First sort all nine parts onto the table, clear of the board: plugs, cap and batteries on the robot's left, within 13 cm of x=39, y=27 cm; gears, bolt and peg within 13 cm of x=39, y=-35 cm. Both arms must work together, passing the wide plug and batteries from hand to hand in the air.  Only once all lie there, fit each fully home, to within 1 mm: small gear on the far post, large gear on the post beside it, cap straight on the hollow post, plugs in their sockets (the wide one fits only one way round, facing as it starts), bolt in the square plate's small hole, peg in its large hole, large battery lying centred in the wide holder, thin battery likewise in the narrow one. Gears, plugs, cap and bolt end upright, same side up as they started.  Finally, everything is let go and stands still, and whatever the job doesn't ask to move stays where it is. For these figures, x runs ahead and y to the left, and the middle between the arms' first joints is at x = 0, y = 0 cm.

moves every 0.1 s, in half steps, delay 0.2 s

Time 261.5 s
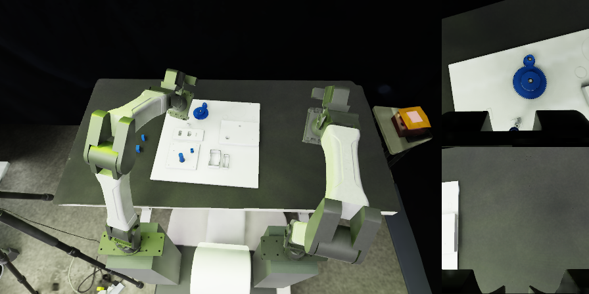C558 R571677365510582556598503478029 L464703410517581556594504465010

L506530497494502499491
L506530497494502499491
L506530497494502499491
L504526496
L504516496
L502506496
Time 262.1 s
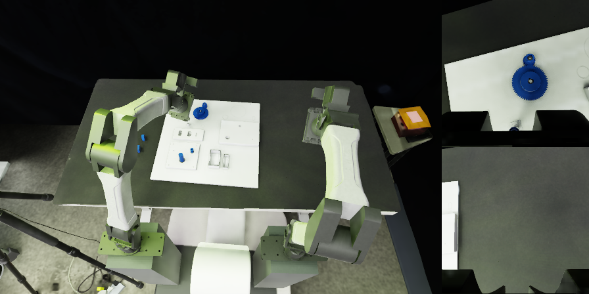C558 R571677365510582556598503478029 L465706410517583554594504465010

L502504496
L500504496
L500504496
L498504496
L498504496
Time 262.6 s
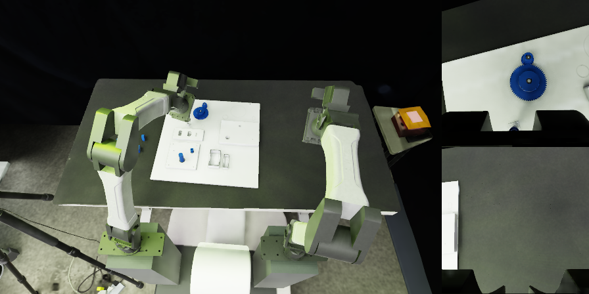C558 R571677365510582556598503478029 L465706410518582554593503464010

L498504496
L498504496
L498504496
L498504496
L498504498
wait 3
L500502500
L500504500
L500506500
L498508500
L500508500498500500491
L500508498
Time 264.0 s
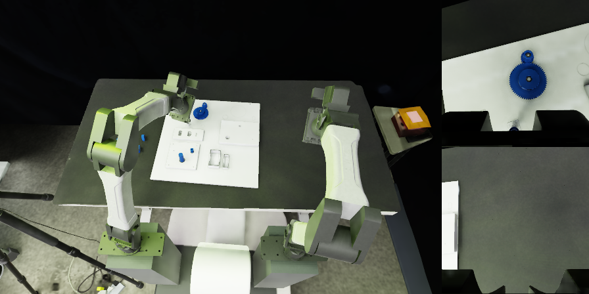C558 R571677365510582556598503478029 L465707409518583553593503464010

L500508500
L498508500498500502491
L498510500
L500510498
L500508500
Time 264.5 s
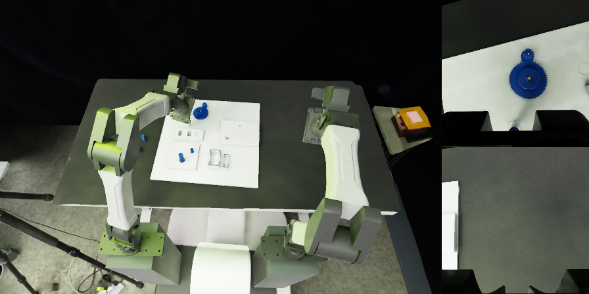C558 R571677365510582556598503478029 L465708409518583553593503464010

L500506502
L500506504
L500506504
L500506504
L502506504
L502506504
L500506504
L500506504
hold
L500494502
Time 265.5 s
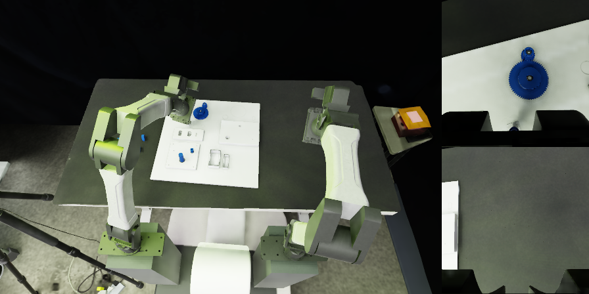C558 R571677365510582556598503478029 L465710409517583552593503464010

L500492502
L500492502
L500492502
L500494502
L500494502
L500494502
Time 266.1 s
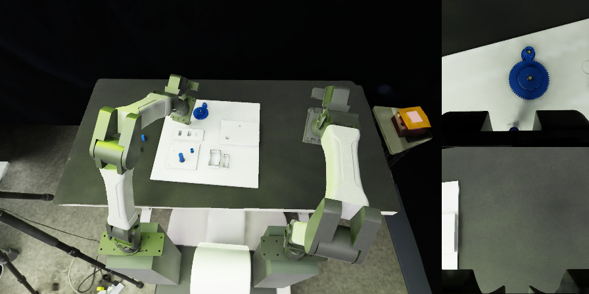C558 R571677365510582556598503478029 L465710409517584552593503464010

L500496502
L500496502
L500496502
L500496502
L500496502
L502496502
L500496502
L500496502
L500496502
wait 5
L500500500
L500502502
L500504500
L500504500
L500504500
L500504500
L500504500
L502504500
L500504500
L500504498
L500504498
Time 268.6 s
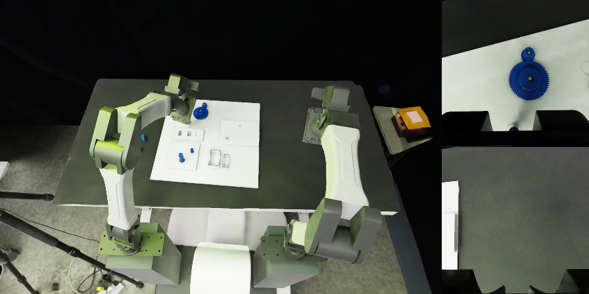C558 R571677365510582556598503478029 L465710410517583552593503464010

L500506498
L500506498
L500506498
L500504498
L500504498
L500504498
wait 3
L500502498498500500518
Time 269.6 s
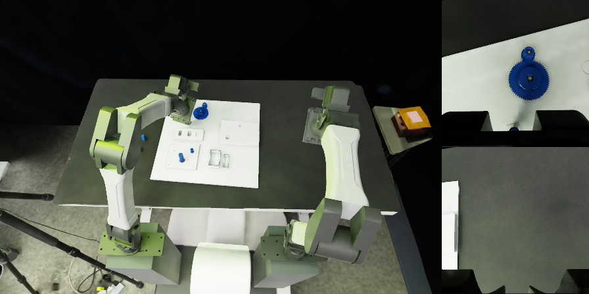C558 R571677365510582556598503478029 L465710409517583552593503464010

L500502498498500500518
L500502498498500500516
hold
hold
hold
hold
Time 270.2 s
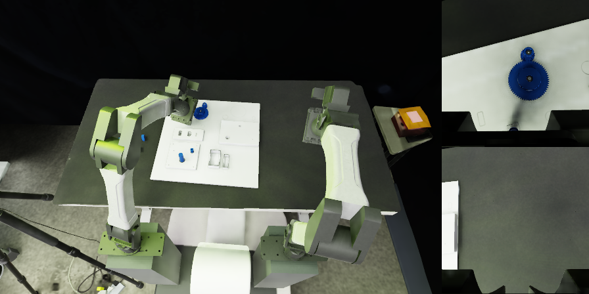C558 R571677365510582556598503478029 L466710410517583552593503464026

hold
L498486500504500498500
L500472502510500497500
L500460502514500495500
L498444500519500494500
L500426502523500492500
L499414506527500492500
L486416497519494494500
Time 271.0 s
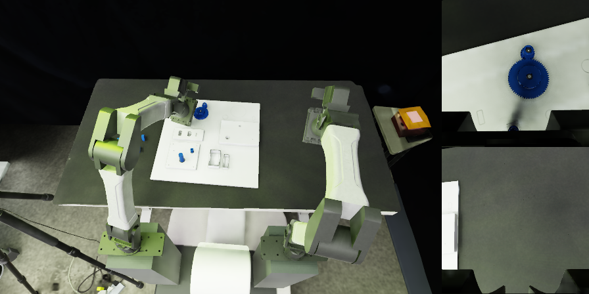C558 R571677365510582556598503478029 L465709409518581555593503464026

L471424485508490497500
L449444467502484498500
L434458458500480498500
L428466457500480498500
L424476455498478500500
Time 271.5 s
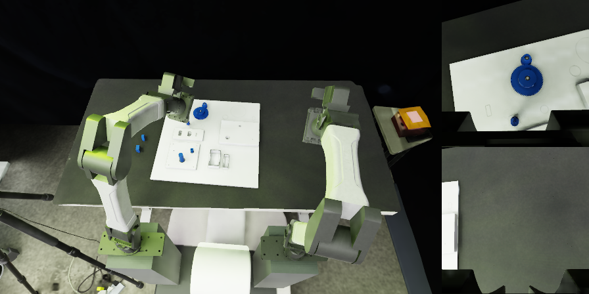C558 R571677365510582556598503478029 L462700405518579559595503467026

L426484451496480500500
L423488447496478500500
L421488447496478500500
L423488447496478500500
L425488447496480500500
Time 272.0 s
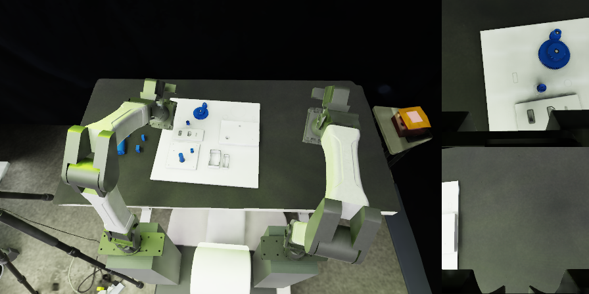C558 R571677365510582556598503478029 L447701395510583554598502480026

L425490447496480502500
L425492447496480502500
L428492449498482502500
L451488463500488500500
L459490468502492502500
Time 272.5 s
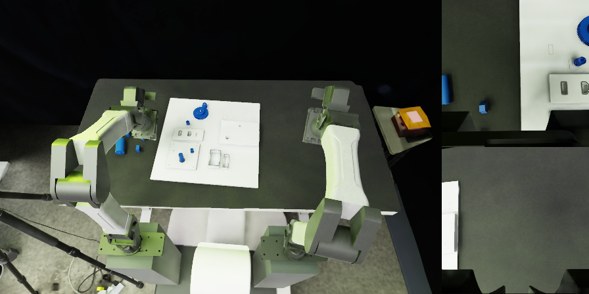C558 R571677365510582556598503478029 L432703384502587549600502494026

L462494472502494502500
L461496470500492502500
L464494475500494502500
L472492477
L481490484504498500500
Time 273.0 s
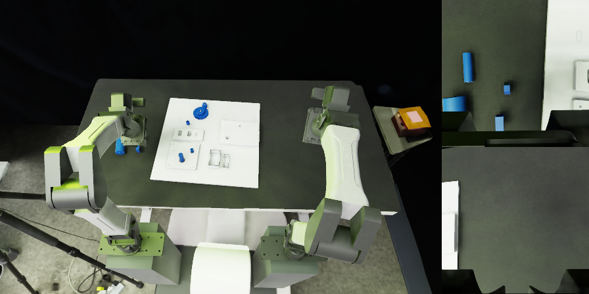C558 R571677365510582556598503478029 L424705379498589545600502500026

L487492491
L490496495
L488500497504498500500
L490504499
L490506503
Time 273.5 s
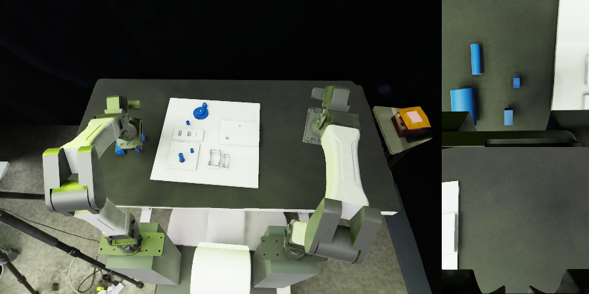C558 R571677365510582556598503478029 L422706377496590544600503502026

L490506499
L490504497
L492504495
L494502495
L494502497
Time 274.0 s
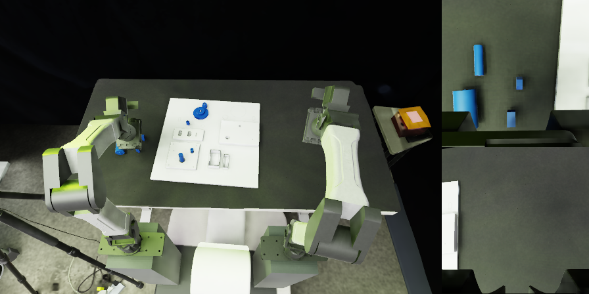C558 R571677365510582556598503478029 L421707378496589545600503503026

L494502497
hold
hold
hold
L502496502
L502496502
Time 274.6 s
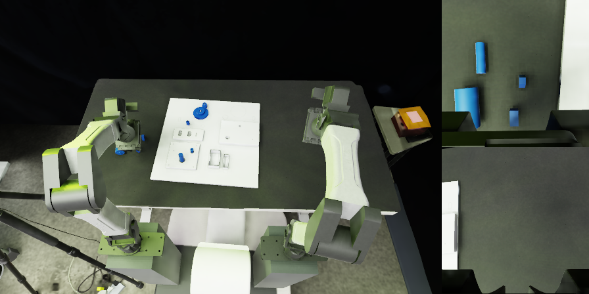C558 R571677365510582556598503478029 L420707377496589545600503503026

L502496500
L500496500
L500496500
L500496502
L500496502
L500496502
L500496502
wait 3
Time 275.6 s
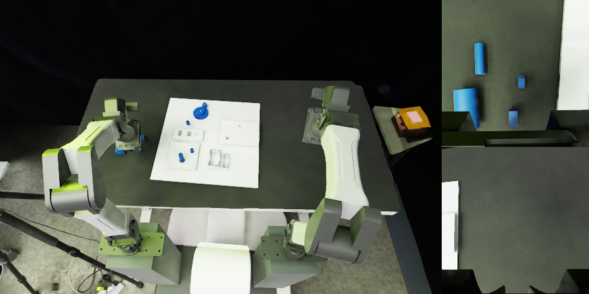C558 R571677365510582556598503478029 L420707377496589546600503502026

hold
L501500514500500500506
L502502526500500500506
L501502528
L501508530498500500500
L501512530496500500500
L501516528494500499500
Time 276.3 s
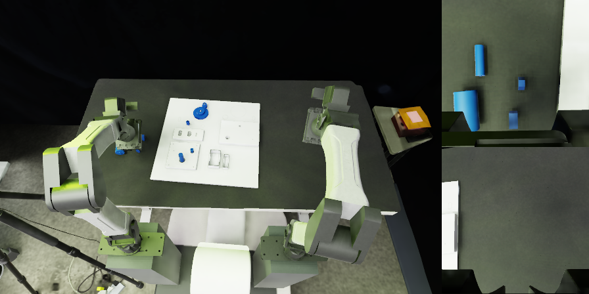C558 R571677365510582556598503478029 L420708378496589546600503502032

L502516524494500499500
L502512522
L502512518496498500500
L503514516494498499500
L501512516
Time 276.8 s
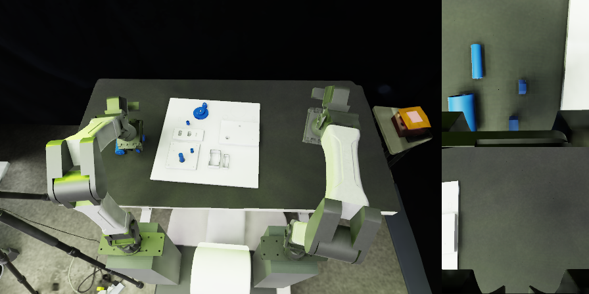C558 R571677365510582556598503478029 L420711379497591542600503502032

L501510516
L501510516496498500500
L503508516
L503508516
L503504516
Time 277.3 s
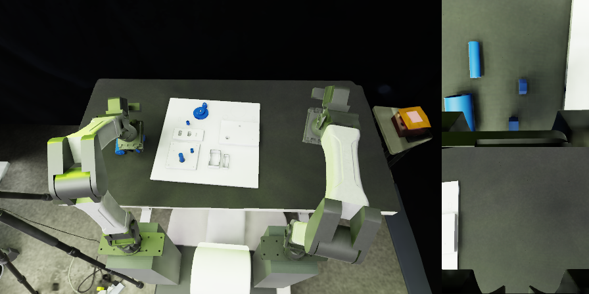C558 R571677365510582556598503478029 L420712379497591540600503502032

L501502516
L501502516
L501502516
L501502512
L500502504
hold
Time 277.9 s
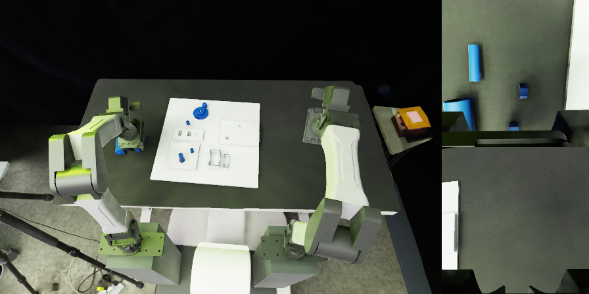C558 R571677365510582556598503478029 L420713381497591540600502503032

hold
hold
L500502500500500502468
L500500500500500502468
L502500500500500500484
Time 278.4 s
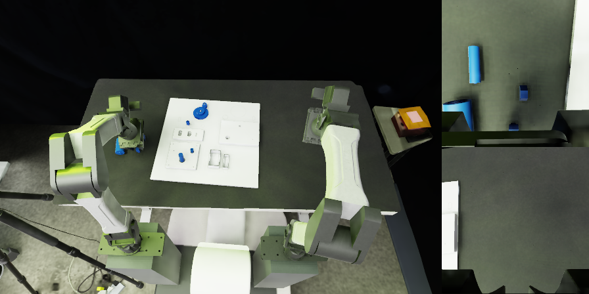C558 R571677365510582556598503478029 L420713381497592540600502503017

L500500500500500500491
L500500500500500500491
L500500500500500500491
L504474502
L508448503500502500491
L531438517502504502491
L551436531506506505491
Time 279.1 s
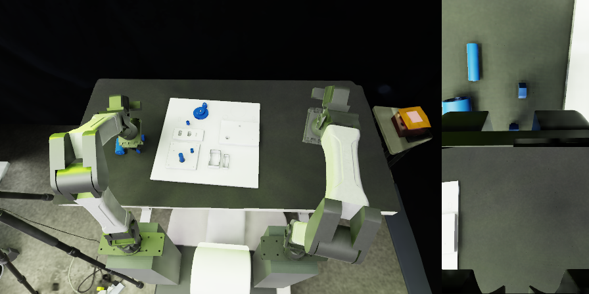C558 R571677365510582556598503478029 L421711380497593536600502503010

L563440532506506505491
L568462530502502504491
L568482530499500506491
L572500529495500506491
L551504517495498506491
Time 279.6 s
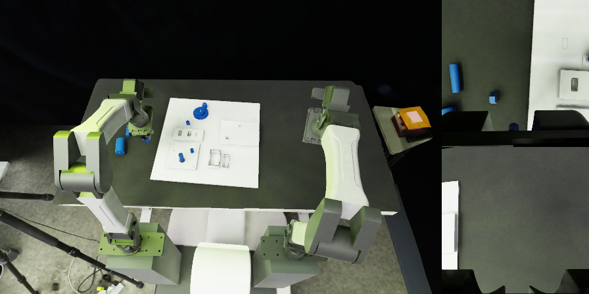C558 R571677365510582556598503478029 L435700387497593538600504496010

L548500520497498506491
L556496523497498506491
L570498530499500506491
L554500521
L552504521498498504491
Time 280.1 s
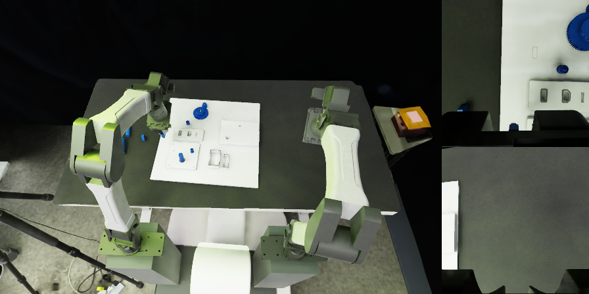C558 R571677365510582556598503478029 L449701391495594534599508492010

L552504521496498504491
L556506527498498504491
L549506518
L537510515500500504491
L525514512
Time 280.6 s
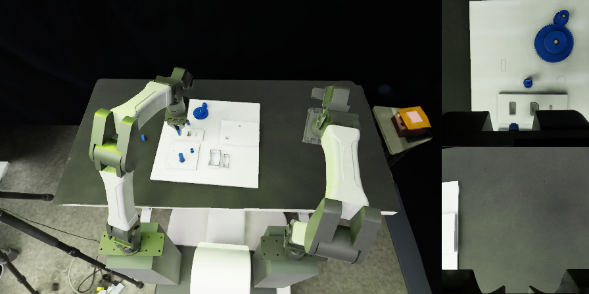C558 R571677365510582556598503478029 L462702395494594532599510490010

L521516510
L517516508498500504491
L515514507
L511510507
L506512503
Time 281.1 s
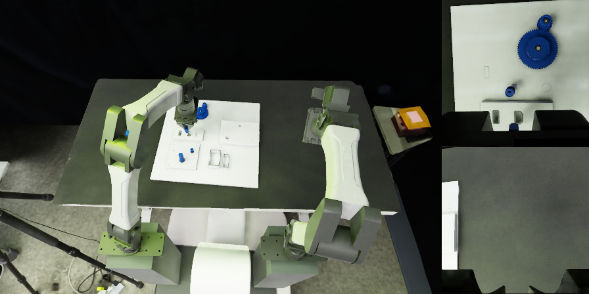C558 R571677365510582556598503478029 L467704398492594532599512489010

L502516502
L500520502
L500520502
L498518500
L496516496
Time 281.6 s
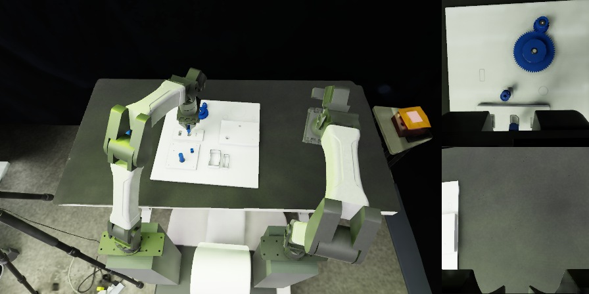C558 R571677365510582556598503478029 L468705398492594532599512490010

L498516496
L496516496
L496516496
L495516491
L495516489
L497512492
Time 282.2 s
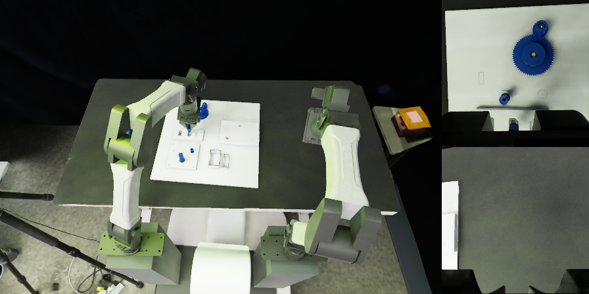C558 R571677365510582556598503478029 L468706399492594533599512490010

L498506496
hold
hold
hold
L500502500
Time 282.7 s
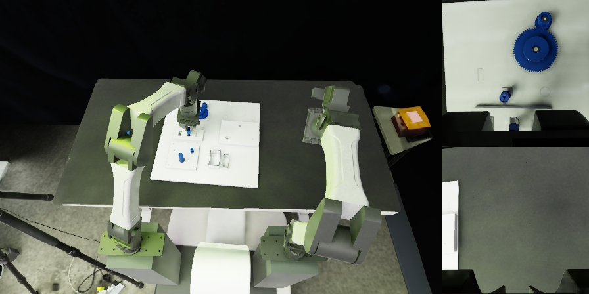C558 R571677365510582556598503478029 L468707398491595531599512490010

L500504500
L500506500
L500506500498500502491
L498506500
L500506500
L500502500
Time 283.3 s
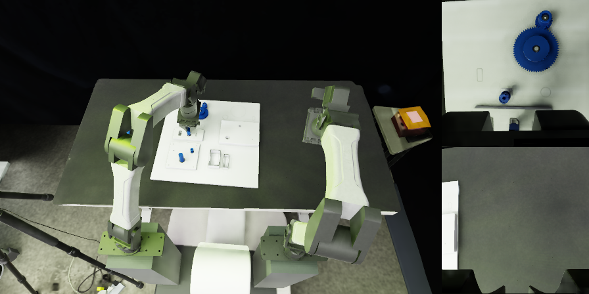C558 R571677365510582556598503478029 L467709398491595531599513490010

L500502500
L500504500498500500491
L500506498
L500506500
L500506502
L502506502
L502506504
L502506504
L501506506
L501506506
L501506506
L501506506
L501506506
L501506506
L502504504
L502504504
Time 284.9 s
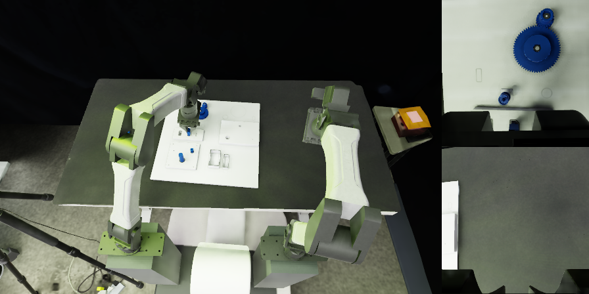C558 R571677365510582556598503478029 L467709398491595531599513490010

L502504504
L502504502
hold
L500492500
L500490500
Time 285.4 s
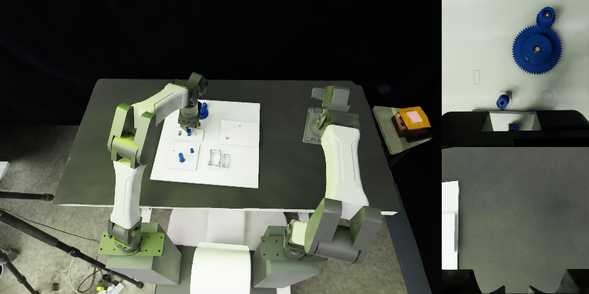C558 R571677365510582556598503478029 L468711398490595530599513490010

L502490500
L502490500
L502492500
L502492502
L502492502
L502492502
L502492502
L502494500
L502494500
L500496500
L500496500
L500496500
L502496500
L498498500504500496491
L494502499507498493491
L494504495509500491491
L495504493509500489491
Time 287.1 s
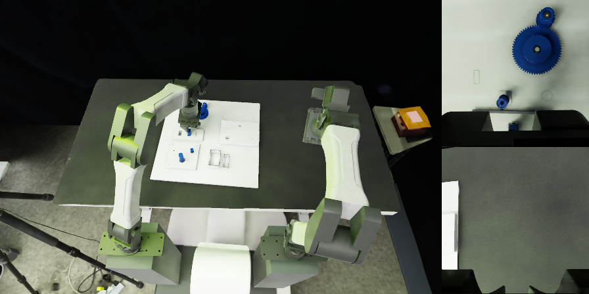C558 R571677365510582556598503478029 L468711398491595531599513490010

L495504491509500489491
L495504491509500489491
L495502491509500489491
L495502491509500489491
L495502493505502492491
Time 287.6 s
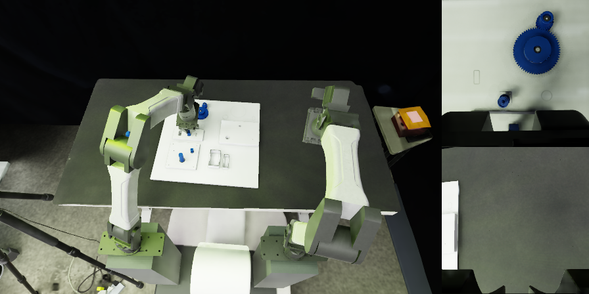C558 R571677365510582556598503478029 L467711398497593537599507491010

L495502493
L495502493
L495502493
L495502493
L497502494
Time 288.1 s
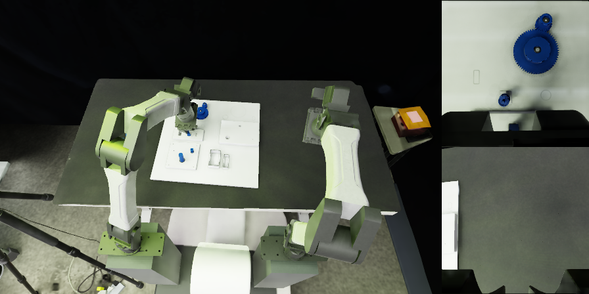C558 R571677365510582556598503478029 L467711398500592539600503491010

L497502494
L496502496
L496502496
L496502496
L496502496
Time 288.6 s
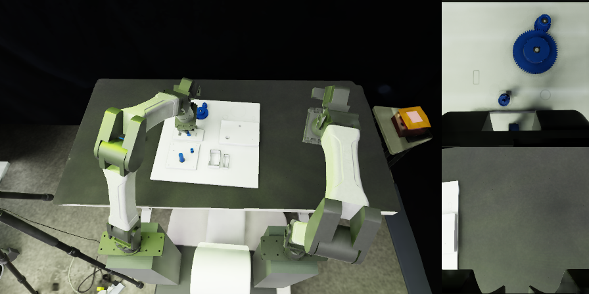C558 R571677365510582556598503478029 L467711398501591540600503491010

L496504496
L496504496
L496504496
L496504496
L496504496
L498504496500500500517
L496502496500498500517
L496504496498498502516
L503498510
L505494514
L505494514
L505494514
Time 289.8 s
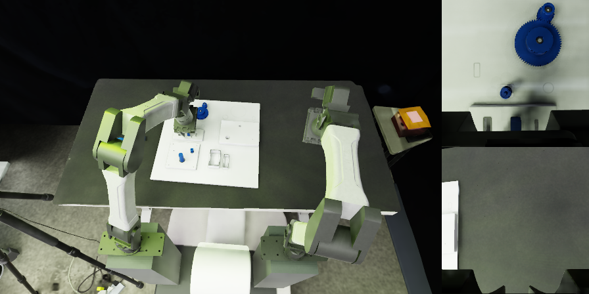C558 R571677365510582556598503478029 L466712396501592538599503490026

L505494514
L507482515508500497500
L507470515512500495500
L503464510515500493500
L503454506519500494500
L502450500519502494500
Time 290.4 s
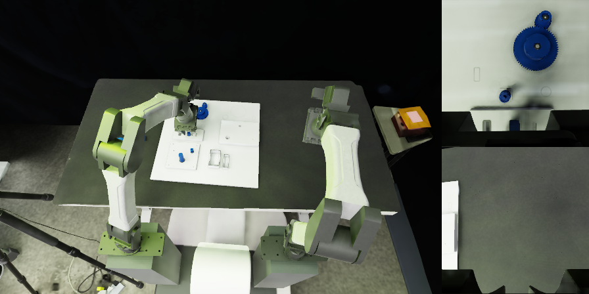C558 R571677365510582556598503478029 L467710398502591542600502490026

L501458490514502495500
L484470482506500499500
L464476479500498500500
L438488474498496502500
L417500468496494504500
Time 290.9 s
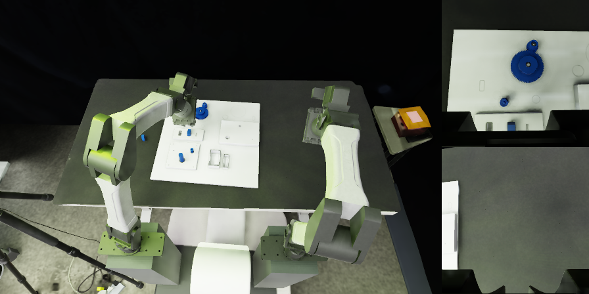C558 R571677365510582556598503478029 L467700400506586551600499491026

L425508467494498503500
L429516467494500503500
L429518465494502501500
L423520463494502501500
L421518467496502502500
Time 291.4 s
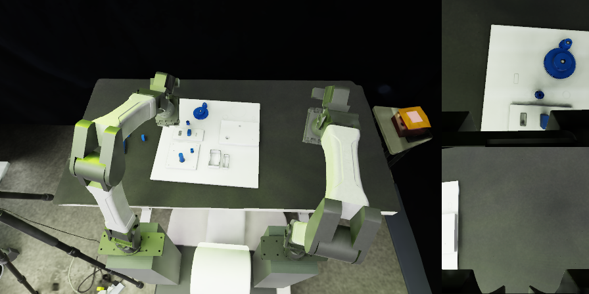C558 R571677365510582556598503478029 L450700396500587550600501498026

L423518469496502502500
L428518469
L454516474496506502500
L464514477496506500500
L468514479498506500500
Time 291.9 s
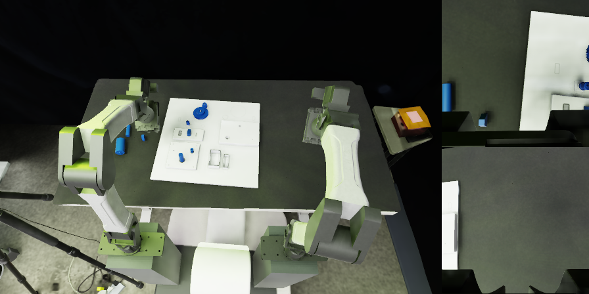C558 R571677365510582556598503478029 L433702393496588548600502503026

L468516477
L468514477498504500500
L478512480
L488510483
L491512485498504500500
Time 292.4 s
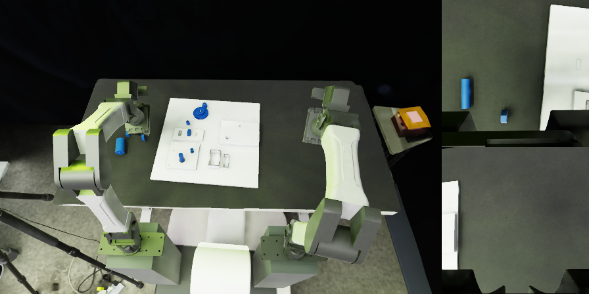C558 R571677365510582556598503478029 L426703391496588547600503503026

L495516488
L493520489
L491524489
L491528487494504499500
L497528486494504499500
